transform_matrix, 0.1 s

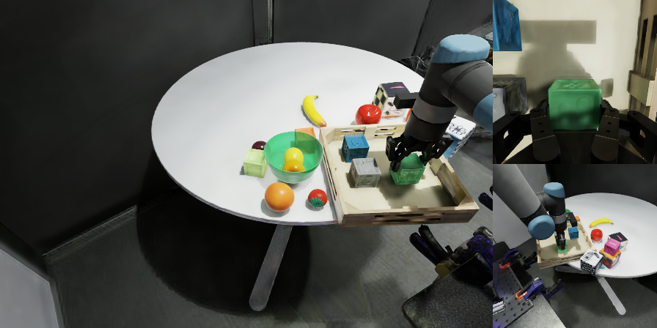R 423 22 54, 0 0 -100, -45 -89 0, 49. Camera 142 553 587, 65 -26 -71, -44 -89 -8
matrix: 0.894 -0.448 0.000 0.423 -0.448 -0.894 0.002 0.022 -0.001 -0.002 -1.000 0.054; gripper: 0.049

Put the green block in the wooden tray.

matrix: 0.894 -0.448 -0.002 0.422 -0.448 -0.894 0.003 0.023 -0.003 -0.001 -1.000 0.054; gripper: 0.016
